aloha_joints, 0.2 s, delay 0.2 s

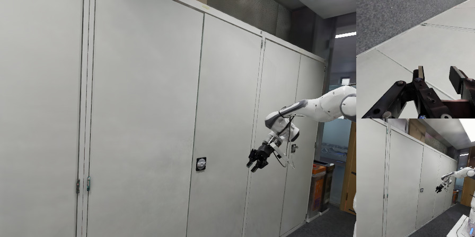R joints 0 -3 -20 -127 45 117 -26, 536 -42 300, 23 58 -78, 22 75 62, 41. Camera -141 988 650, 80 -59 -8, -58 -81 7
[0.006, -0.053, -0.342, -2.211, 0.777, 2.051, -0.449, 0.47]

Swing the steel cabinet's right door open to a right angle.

[-0.026, 0.173, -0.371, -2.104, 1.241, 1.912, -0.698, 0.47]
